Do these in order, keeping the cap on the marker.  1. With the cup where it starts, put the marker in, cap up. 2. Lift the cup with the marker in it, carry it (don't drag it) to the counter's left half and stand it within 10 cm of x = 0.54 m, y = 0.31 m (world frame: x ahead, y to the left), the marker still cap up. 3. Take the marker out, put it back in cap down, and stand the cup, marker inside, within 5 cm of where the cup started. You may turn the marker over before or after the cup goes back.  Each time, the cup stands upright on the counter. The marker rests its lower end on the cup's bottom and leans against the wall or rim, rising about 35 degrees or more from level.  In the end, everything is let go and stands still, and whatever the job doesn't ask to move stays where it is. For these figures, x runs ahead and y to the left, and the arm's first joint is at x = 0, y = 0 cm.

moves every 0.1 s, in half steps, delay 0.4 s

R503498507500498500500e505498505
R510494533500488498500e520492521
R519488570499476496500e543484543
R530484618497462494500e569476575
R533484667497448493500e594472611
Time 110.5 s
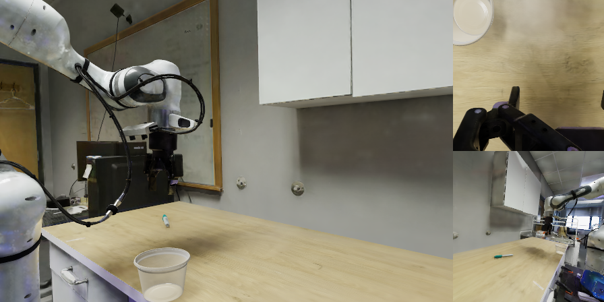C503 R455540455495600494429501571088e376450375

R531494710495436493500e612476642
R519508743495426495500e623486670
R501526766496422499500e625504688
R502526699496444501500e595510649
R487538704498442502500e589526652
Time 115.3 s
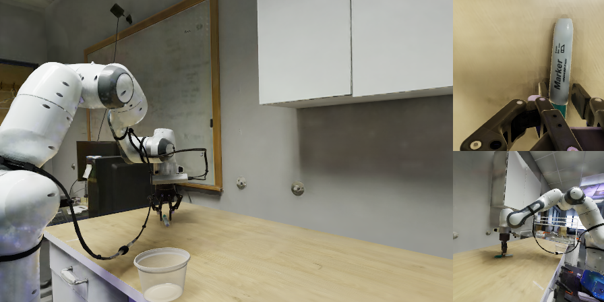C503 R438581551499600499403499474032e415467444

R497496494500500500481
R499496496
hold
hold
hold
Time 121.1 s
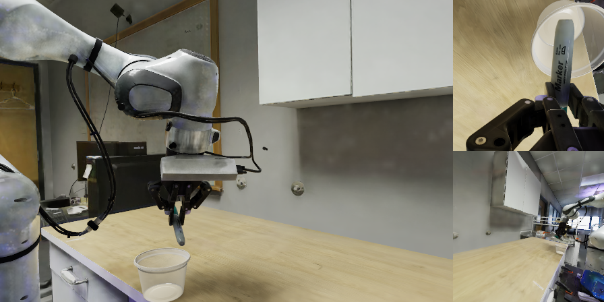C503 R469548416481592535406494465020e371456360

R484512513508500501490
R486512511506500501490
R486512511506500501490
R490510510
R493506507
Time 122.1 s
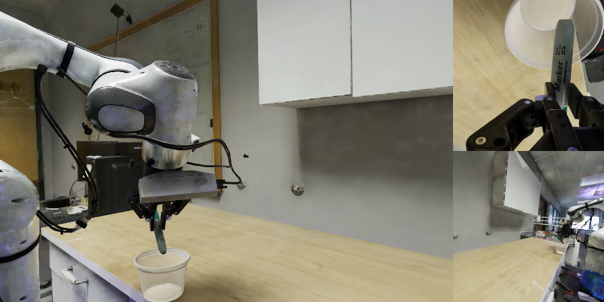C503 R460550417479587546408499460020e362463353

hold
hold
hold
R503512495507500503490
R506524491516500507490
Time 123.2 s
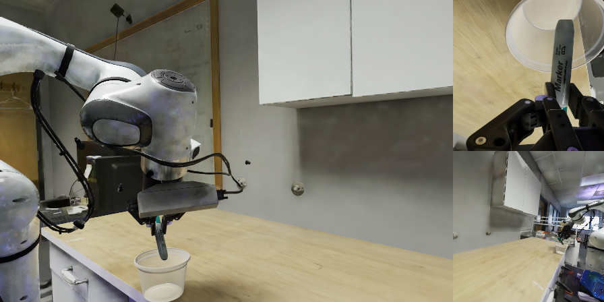C503 R461552417479583552408501462020e363464351

R502538500
R502526500
R502514498
R502508498
R502504498500498502514
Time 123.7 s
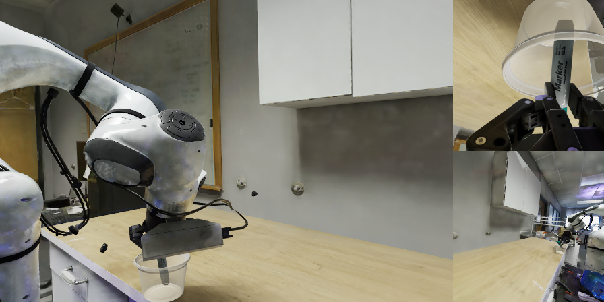C503 R462564416476575561408501462020e372461350

R502504500500498502513
R502504500500498500513
R502504498500498500506
hold
hold
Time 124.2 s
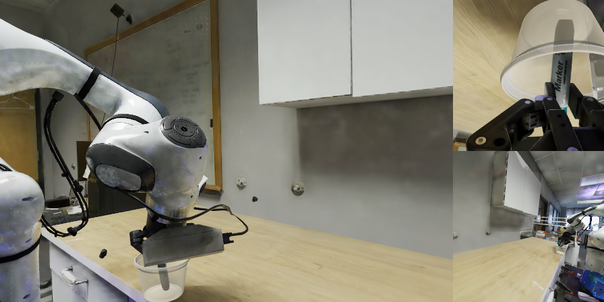C503 R462566416475576561408500462023e374460351

R504498497
R504498499
R504496499
hold
hold
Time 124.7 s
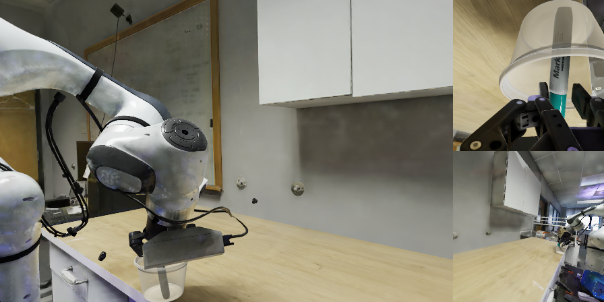C503 R461567416474575561408500461032e375460351

R501484496491500498500
R502470489483500495500
R507454484470500489500
R508442478459500487500
R512446479453500488500
R517454481450500491500
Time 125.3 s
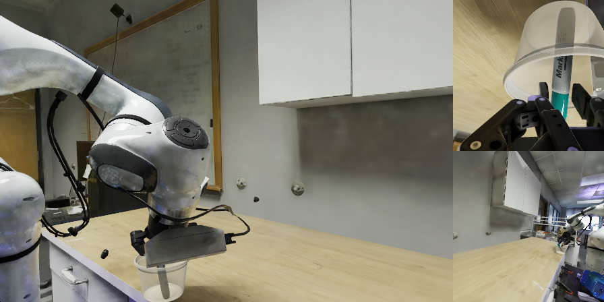C503 R463566416475576560408501461032e375460352

R526472485446500494500
R535488489442500496500
R539498489443500500500
R539504491445500502500
R537504489452500503500
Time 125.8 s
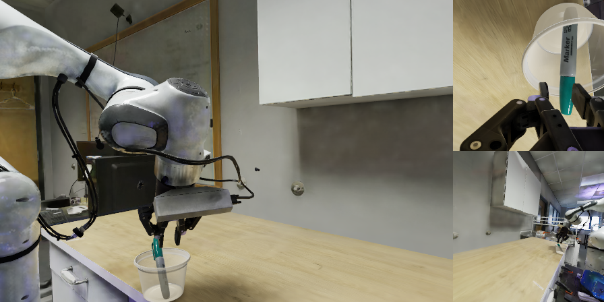C503 R467558415481589541409499459032e372458357

R526502487464500503500
R523500483470502502500
R521496482472502501500
R519494484471502499500
R520492486471502499500
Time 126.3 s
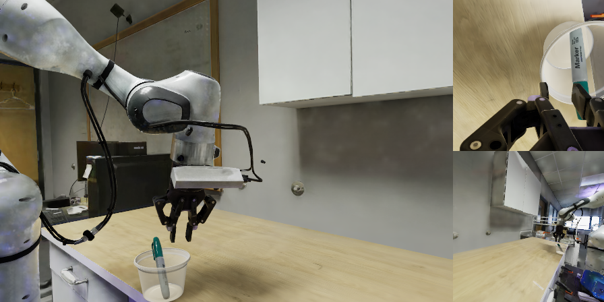C503 R473557417482597515410490458032e379452366

R514492487478504500500
R514492487478504500500
R514492485478504500500
R510490486482504499500
R508490486484504499500
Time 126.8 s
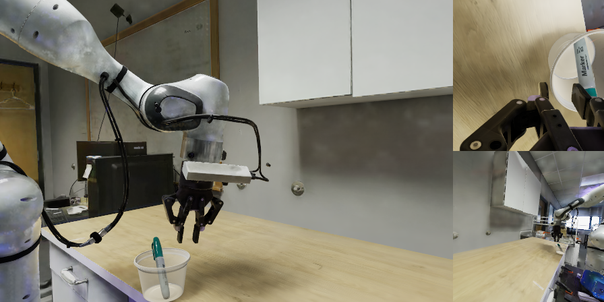C503 R477558417482598504410485458032e385449372

R503490485487504498500
R501490484489504498500
R501490484489504498500
R501490484489504498500
R500490488491504498500
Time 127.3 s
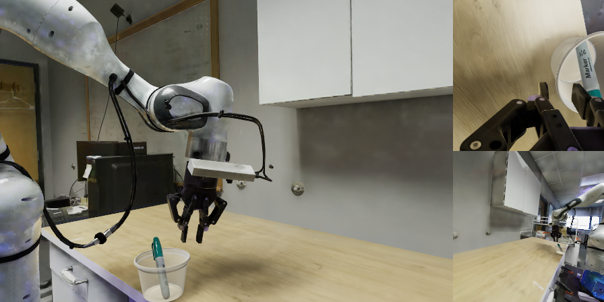C503 R479558418482598497411482459032e388448375

R499492492
R499496494
R499498494
R499498494
R497498496
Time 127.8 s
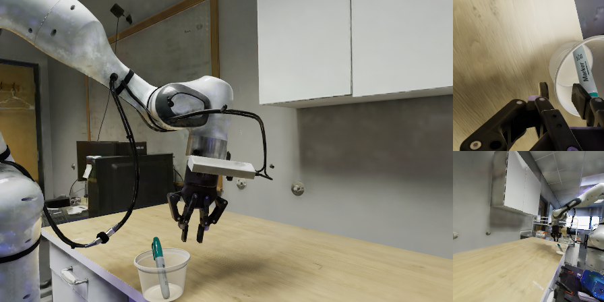C503 R479557416482598493410481461032e388448376

hold
hold
hold
hold
R496502501
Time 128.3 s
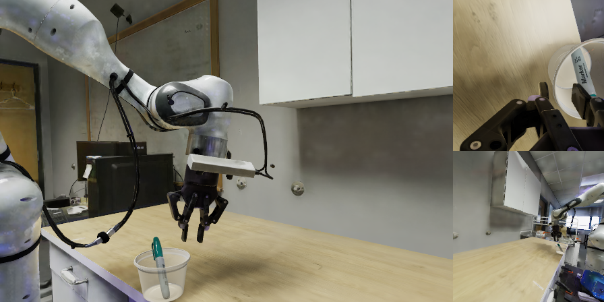C503 R479557416482598492409481462032e388448376

R498504500
R498504500
R498504500
hold
hold
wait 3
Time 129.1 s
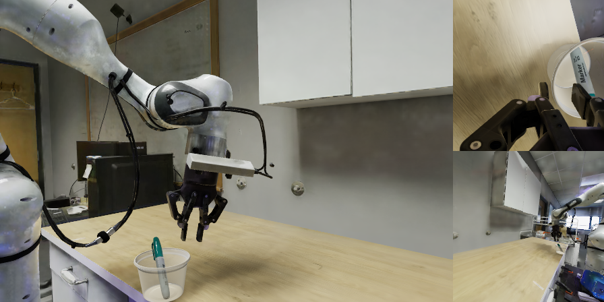C503 R479557416482598492409481462032e388448376

R498524500
R494546499
R492566499
R493578497
R497566494
R503550495
R509530496500500500468
R513516495500500500468
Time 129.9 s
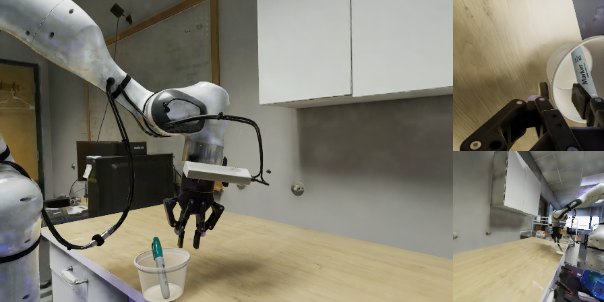C503 R477562416482598492410481462032e388448376

R514510497500500500471
R514508497500500500480
R514508497500500498489
R514508497500500498494
R514508497500500500494
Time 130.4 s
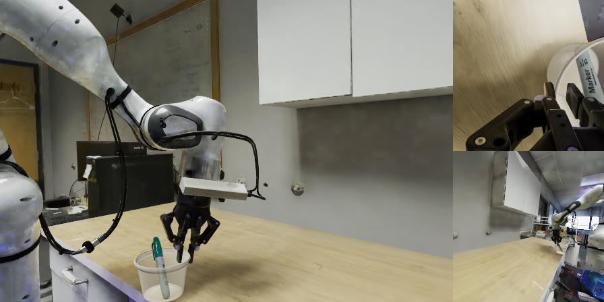C503 R475568416482598492410480461020e389447377

R510508498500500500494
R508506499
R506506501
R504506501
R504506501
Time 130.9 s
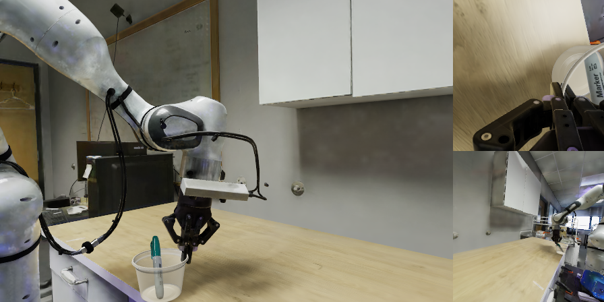C503 R476569415482598493410481461006e390447377

R504484501
R504462501
R504440501
R498420500
R492420501
R488426502
R486448503
R484464501
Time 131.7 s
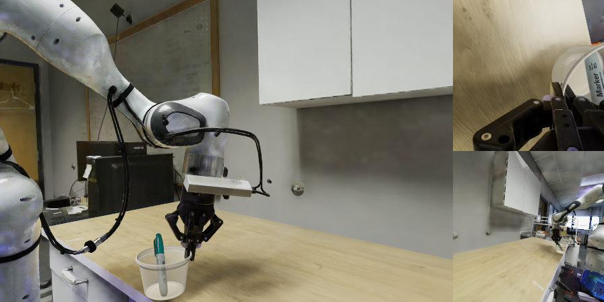C503 R478566415483598493410482461006e390447377

R484476501
R484480501
R484480501
R484480501
R486482503
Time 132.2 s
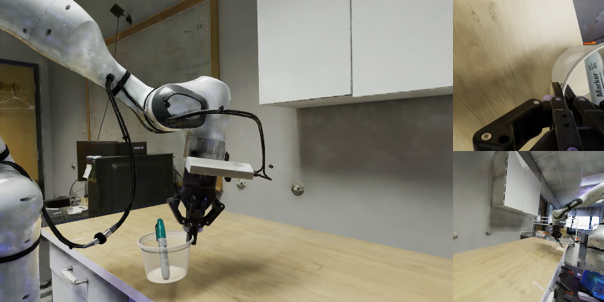C503 R479558415484598493410482461006e387448375

R492486501
R494492501
hold
hold
hold
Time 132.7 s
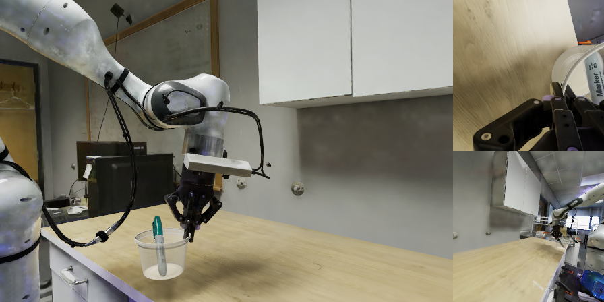C503 R477556415482598492410481460006e386448374

hold
hold
hold
hold
hold
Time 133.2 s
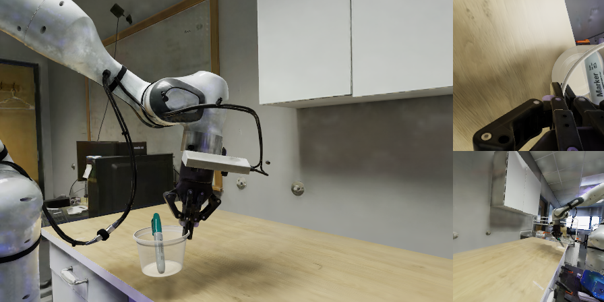C503 R477555415482598493410481461006e385449374

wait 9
R507496507e505498505
R521488525497498496494e517494517
R541476555495494495494e537490536
R563462596493488493494e562486562
R578452644490482492494e586484590
R581452693488476492494e604486621
R569458739487472494494e615494647
R544470781487468496494e615508672
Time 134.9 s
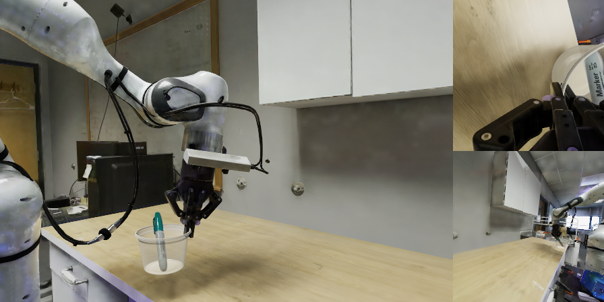C503 R478554418484598491410482460006e387448376

R529484708490476500494e588512636
R502494730492474501494e582524643
R472502751494470503494e571540652
R431508796499464506494e562554670
R439506727497474505494e543548634
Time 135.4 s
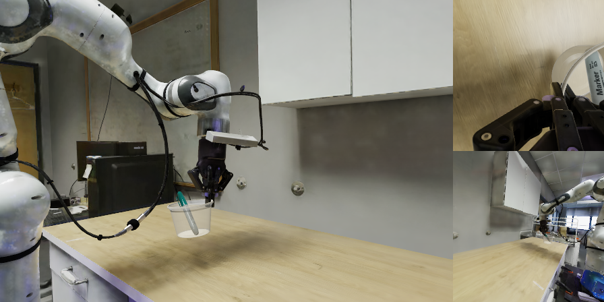C503 R487546456494599485417486446006e400447394

R413518730497472507494e532560640
R388528726499472508494e524570640
R356534734502470512494e514580642
R390522673499478508494e508564608
R386526653500480510494e501566602
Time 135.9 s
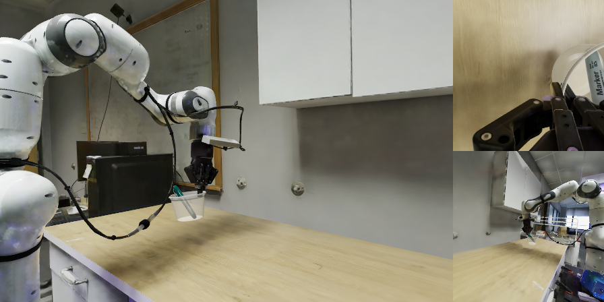C503 R478548498496598483429485431006e410451417

R392522632500482510494e496564588
R396518617502484510494e494560578
R417510589501488508494e493548560
R451500556499494504494e495534540
R481490530
